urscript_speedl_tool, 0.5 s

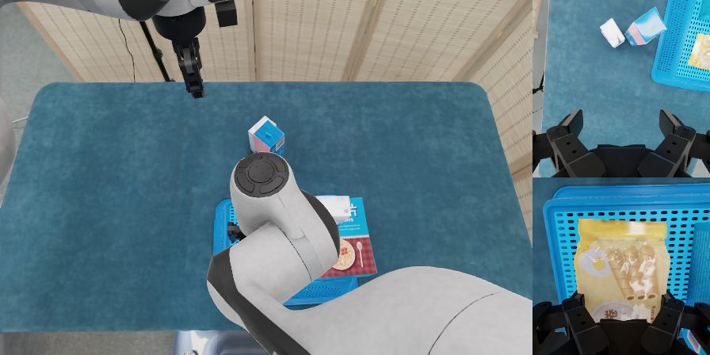R -6 693 140, 0 100 -5, 100 0 2, 69. L -126 455 387, -2 100 0, 21 0 -98, 85. Camera 830, 0 92 38, 100 0 0

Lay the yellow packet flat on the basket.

speedl(in_tool([0.000, 0.000, 0.008, 0.00, 0.00, 0.00]), a=5) # right
rq_move(169) # right
speedl(in_tool([0.000, 0.000, 0.000, 0.00, 0.00, 0.00]), a=5) # left
rq_move(1) # left
